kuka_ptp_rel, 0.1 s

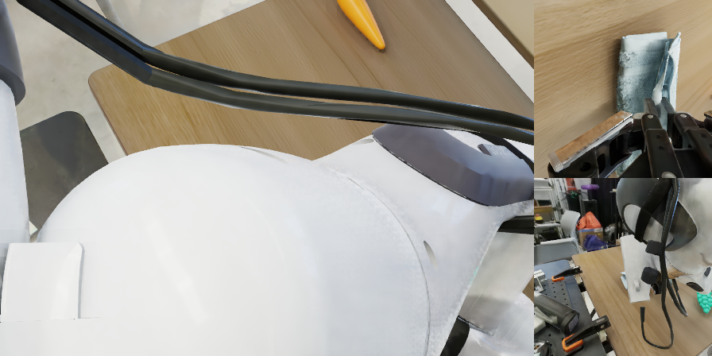R joints -51 39 33 -124 39 144 -44, 536 -33 64, 15 66 -73, 17 71 68, 9. Camera 265 -291 811, 23 45 -86, 89 -45 0

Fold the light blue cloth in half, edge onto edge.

PTP_REL {A1 -0.12, A2 -0.14, A3 -0.08, A4 0.03, A5 -0.11, A6 -0.20, A7 0.02}
GRIP(25.6)
